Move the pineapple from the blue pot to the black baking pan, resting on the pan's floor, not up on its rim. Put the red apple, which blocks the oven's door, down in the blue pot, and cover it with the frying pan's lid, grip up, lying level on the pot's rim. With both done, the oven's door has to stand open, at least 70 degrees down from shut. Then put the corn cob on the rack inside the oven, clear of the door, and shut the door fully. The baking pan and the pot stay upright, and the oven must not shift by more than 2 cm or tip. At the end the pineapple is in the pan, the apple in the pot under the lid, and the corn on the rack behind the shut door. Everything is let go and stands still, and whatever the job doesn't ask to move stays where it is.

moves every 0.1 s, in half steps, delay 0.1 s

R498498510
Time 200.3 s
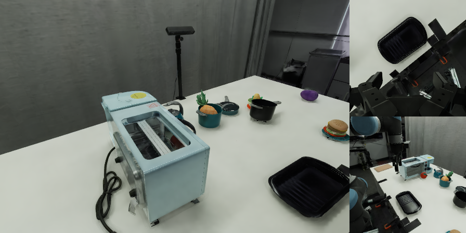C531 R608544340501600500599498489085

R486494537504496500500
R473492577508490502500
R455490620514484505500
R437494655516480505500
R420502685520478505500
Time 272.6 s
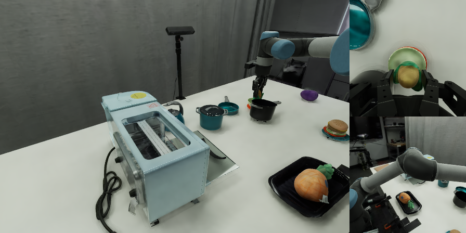C531 R611606486501600499571500570046

R500456504
R500450502
R500458502
R500456502
R500454502
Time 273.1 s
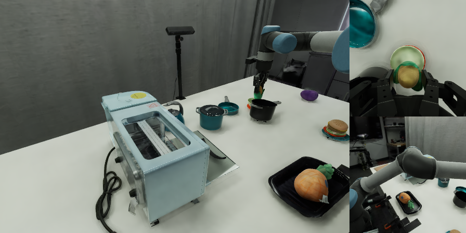C531 R611601486501600499571500570046

R500448502
R500458502
R500458502
R502456500
R502448500
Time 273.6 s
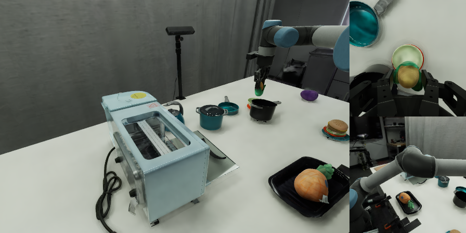C531 R611595485501600499571500570046

R500456502
R500456502
R500456502
R500452500
R500460500
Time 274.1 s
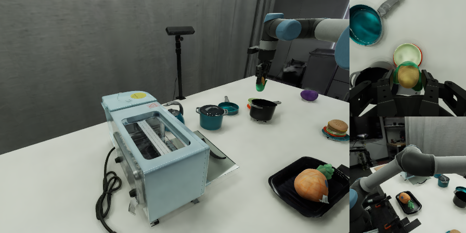C531 R611588485501600499571500570046

R500460500
R500456500
R500450500
R500460500
R500460500
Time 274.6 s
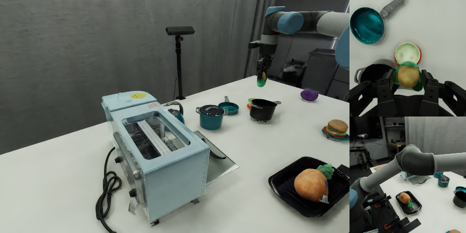C531 R611582485501600499571500570046

R500456498
R500450498
R500460498
R500460500
R500462500
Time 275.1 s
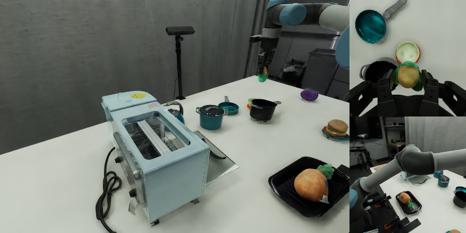C531 R611575485501600500571500570046

R500454500
R500466498
R500468498
R500468498
R502460500
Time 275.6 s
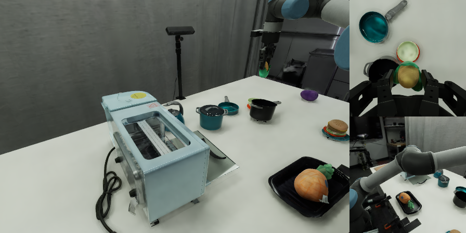C531 R611568484501600500571500570046

R502474498
R500486500
R500496498
R500492500
R500494498
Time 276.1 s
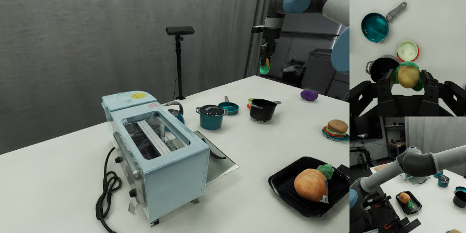C531 R611565484501600500571500570046

R500490500
R500494500
R500494500
hold
hold
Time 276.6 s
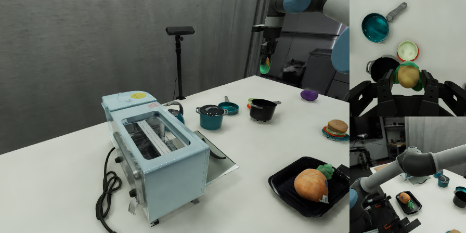C531 R611564484501600500571500570046

hold
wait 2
R492502498498498502490
R474512491496490508490
R447528480493480514490
R417544464491470522490
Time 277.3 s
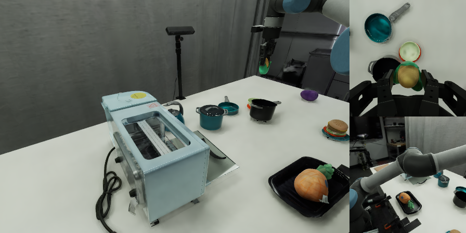C531 R609565483498600499568503573046

R390552449489462530490
R369556432486454537490
R352560413486450543490
R342560395488446548490
R337556377492446554490
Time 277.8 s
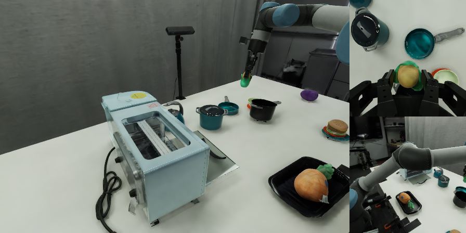C531 R582578469474595484538525589046

R338550361493446558490
R341542345497448562490
R349534335499452564490
R361526328501458566490
R376516326503464564490
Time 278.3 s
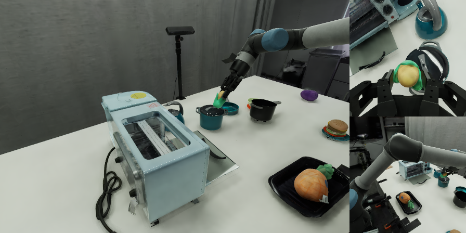C531 R547589436444574464485534593046

R391510329505470562490
R409502336507476558490
R427496347508484554490
R440492359510488548490
R453492380508492542490
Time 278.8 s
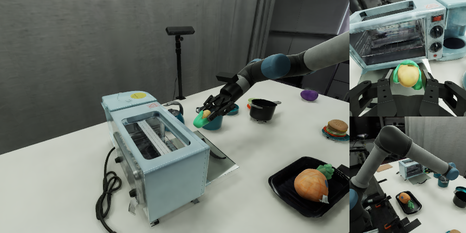C531 R525591400424545453455515588046

R466492402508494534490
R479492427505498526490
R488494453503500516490
R493496478502500506490
R496498492
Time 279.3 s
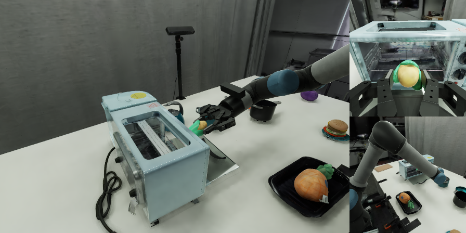C531 R519590382417529453451501587046

R498498496
hold
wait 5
R490502494
R480504489
R471506485
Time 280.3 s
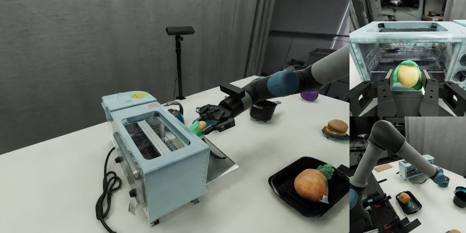C531 R518589381417529453451500587046

R478506489
R479508487
R479510485
R473512483
R481512487
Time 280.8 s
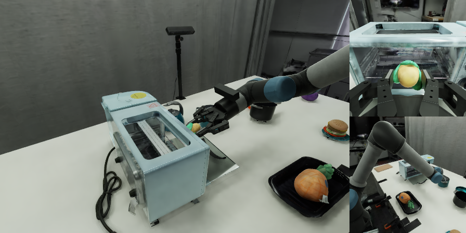C531 R513590378417530453451499587046

R479512487
R477512485
R471512483
R479512487
R479512487
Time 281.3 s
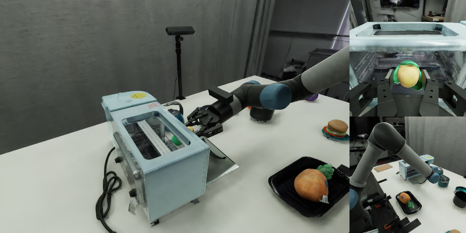C531 R507591375417530453451499587046

R479514487
R473514483
R479512487
R479512487
R479512487
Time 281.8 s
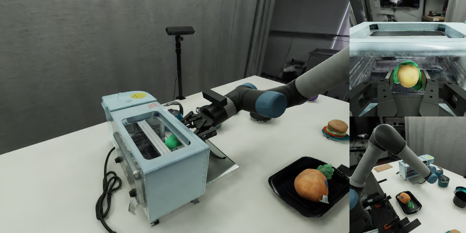C531 R502592372417530453451499587046

R473514485
R479512487
R479512487
R477512487
R473514485
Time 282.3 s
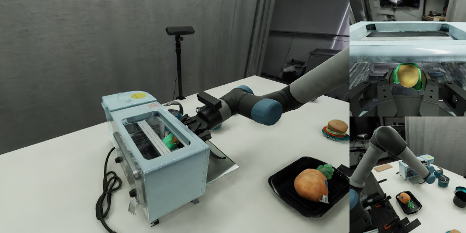C531 R497593369417530453451500587046

R473514487
R474514489
R482512493
R488512495
R488512495
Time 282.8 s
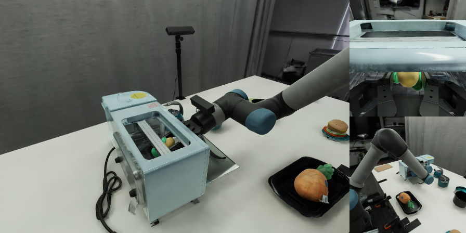C531 R492595366417530453451500587046

R490510498
R494508500
R500506502498500500528
R498504502498500500528
R498504502500500500528
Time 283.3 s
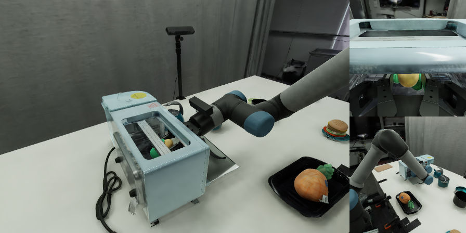C531 R491595365417529453451500587049

R500504502500500500520
R510498506500500500508
R518490511
R518488511
R520484511
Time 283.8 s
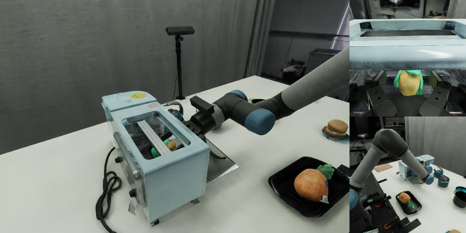C531 R492595366417529453451500587073

R521482513
R521482513
R521482513
R523482513
R520484511
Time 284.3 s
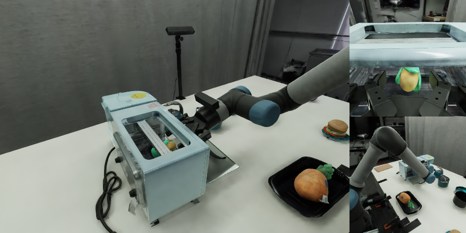C531 R496592368417529453451501587073

R510490504
R504496500
R502496500
R502496500
R502496500
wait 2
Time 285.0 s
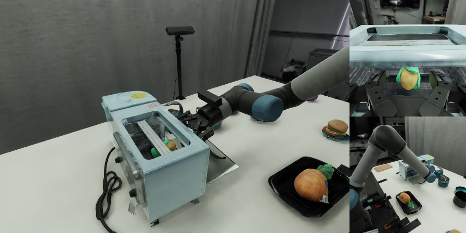C531 R498590369417529453451500587073

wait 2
R523512513502502496500
R589544536511506486500
R676580556519508475500
R744602551521504467500
R763600524517498467500
R737580492511494472500
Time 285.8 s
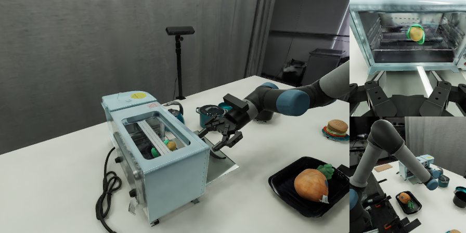C531 R530605377422547459453499588073

R661550479505494482500
R575520485502496492500
R516504495
hold
hold
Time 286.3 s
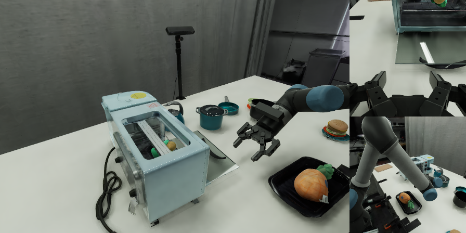C531 R557613375428556459451500587073

hold
R496512498500500502474
R492522496500500502474
R492522496498500500477
R490524494498500500465
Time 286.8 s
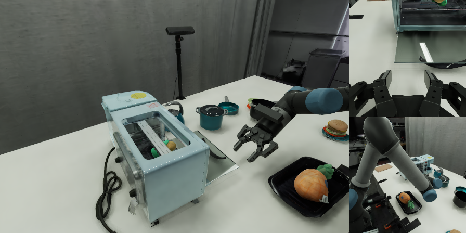C531 R556615375428556459451500587051

R490528492498500500474
R490524494500500500476
R488522491500500500472
R482522489500500500480
R485522487498500500483
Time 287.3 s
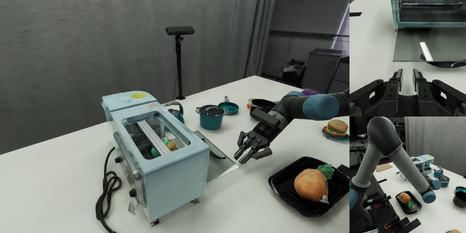C531 R554619374428556459451500587011

R481514487
R477508485
R469508481
R479508485
R490508492
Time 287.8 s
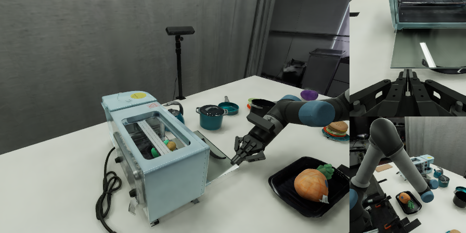C531 R549621371428556459451500587002

R498506496
R500492498
R500480498
R500476500
R498474500
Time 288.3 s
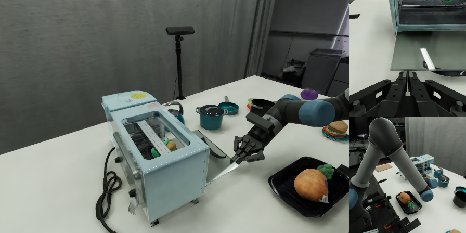C531 R549619370428556459451501587002

R498470500
R496464500
R498472500
R494474500
R494470500
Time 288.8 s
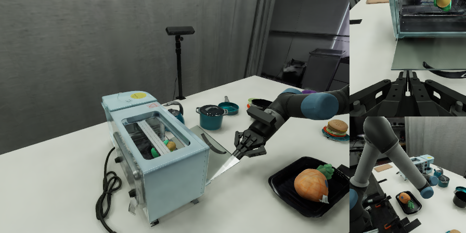C531 R548613370428556459451501587002

R490464498
R492462498
R492470500
R490470500
R486470497
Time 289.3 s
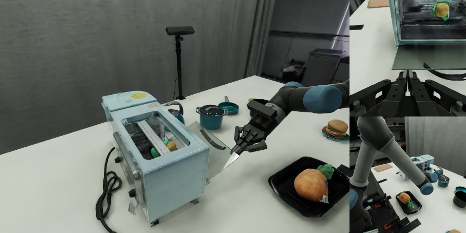C531 R547607369428556459451501587002

R484464495
R486464495
R488470497
R486472497
R482472495
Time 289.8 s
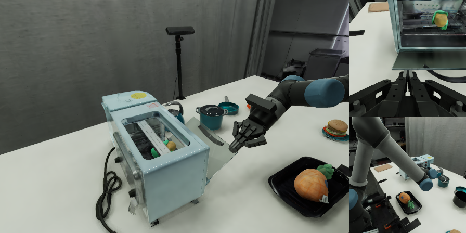C531 R544601368428556459451501587002

R480468493
R480468493
R484472495
R480474495
R478476493
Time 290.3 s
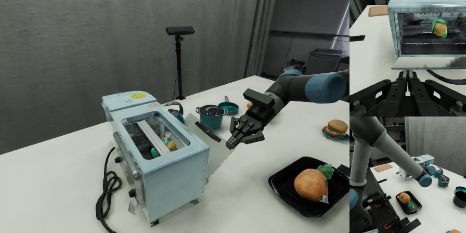C531 R541596366428556459451501587002

R474474491
R474474489
R478478493
R478480491
R476480491
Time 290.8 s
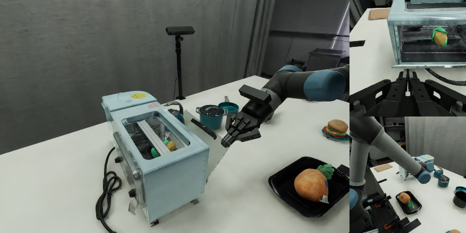C531 R536592363428556459451501587002

R472478489
R470480489
R476484491
R476486491
R474486489
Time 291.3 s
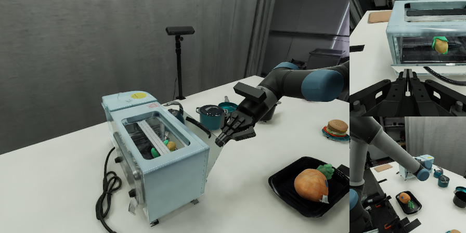C531 R531589360428556459451501587002

R471484487
R471484487
R470486489
R469488487
R472490489
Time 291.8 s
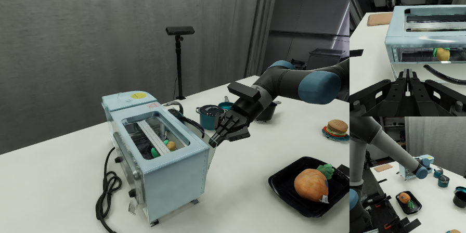C531 R525587357428556459451501587002

R474494489
R474496489
R476496491
R480498493
R484498495
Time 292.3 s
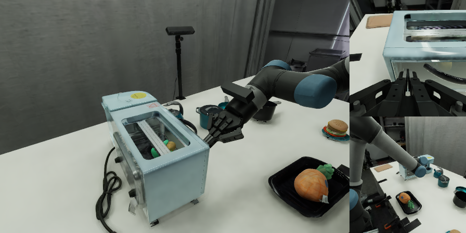C531 R520585354428556459451501587002

R486500495
R490500500
R494500502
R506492506
R514486511
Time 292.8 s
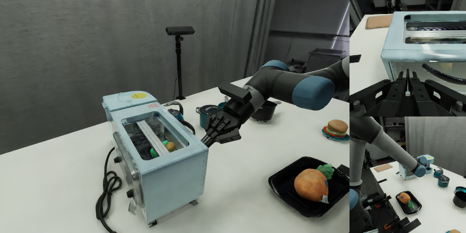C531 R518585353428556459451501587002

R519480515
R521480517502500500518
R521476517502500500518
R521476517502500500516
R521474517502500500537
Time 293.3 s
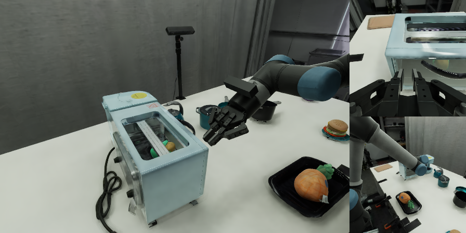C531 R523582355428556459451501587018

R523474517502500500533
R521472517502500500531
R521474517500500500540
R521474517500500500539
R519476517502500500533
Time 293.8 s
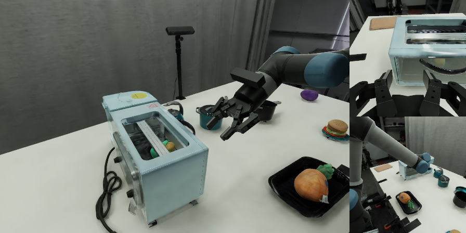C531 R527577358428556458450501587057

R511482513502500500523
R504490508502500500511
R500496504
R500496504
R500496504
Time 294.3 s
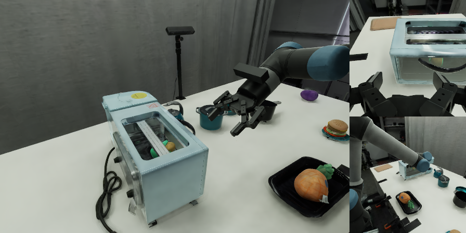C531 R529575359428556458450501587085

R500496504
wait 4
R502502502
R502508504500502496500
R502518510498506492500
R503530514497508486500
R505542518497512480500
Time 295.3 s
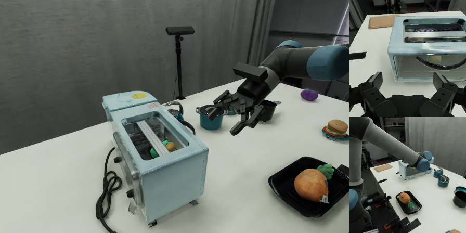C531 R530576361429558460452502588085

R505552524497514476500
R505560530497518472500
R506566536495522470500
R508568542497528468500
R508570548499532468500
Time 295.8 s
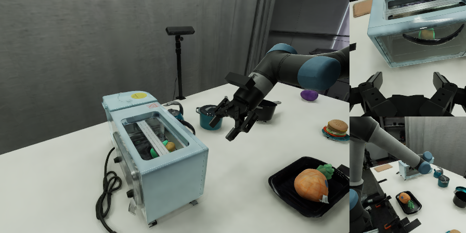C531 R531587368437571468466512593085

R510572554501536468500
R509572560501542468500
R511570567503548470500
R511566571505552472500
R513562573507554474500
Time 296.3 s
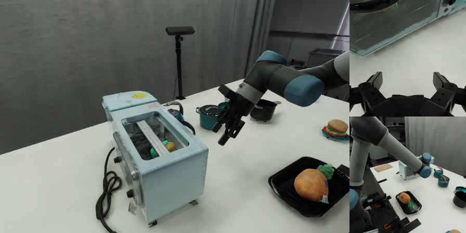C531 R534601382450586488501514599085

R513558575509556478500
R513552575511560482500
R515546575513562489500
R515538573514564493500
R515532571516562497500
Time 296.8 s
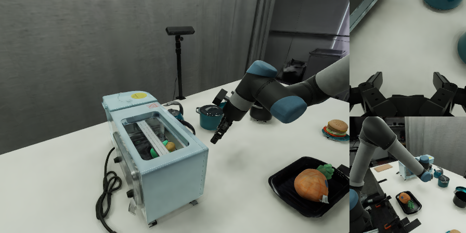C531 R538612400464592517548503588085

R515526565518562501500
R515522561518558503500
R516518553518556507500
R516514547516552509500
R516510541515550513500
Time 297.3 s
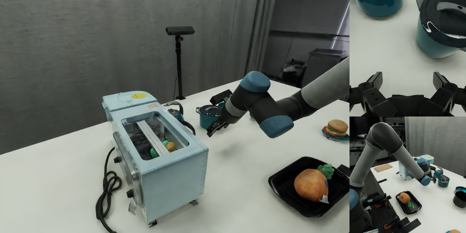C531 R542616414477587544582494556085

R514506535515544513500
R513506529515538513500
R511504521514532511500
R507506516510526510500
R506504510506518508500
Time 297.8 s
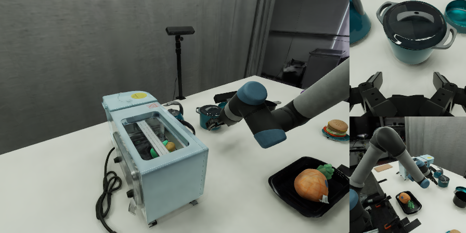C531 R545616422485579560596498527085

R502506504504510504500
R500506500
R498510498
R498508498
R498508496
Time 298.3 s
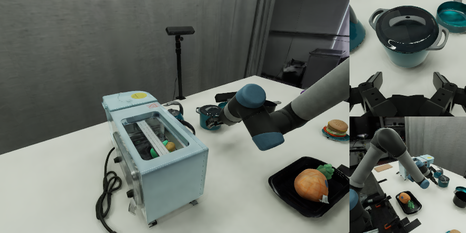C531 R546615423487576563598500520085

R498508496
R498506496
R500504498
hold
hold
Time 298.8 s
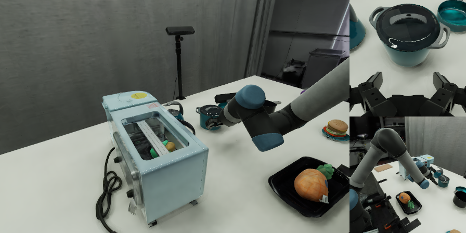C531 R546616423487577563598500520085

hold
R500508504500500500483
R498516510500500500483
R497520514500500500467
R497520516500500500481
R499516518500500500471
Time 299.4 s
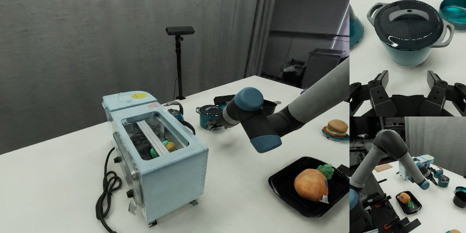C531 R545619424487577563598499521058

R497514520500500500486
R497506520500500502487
R497504520
R499500518
R499500518
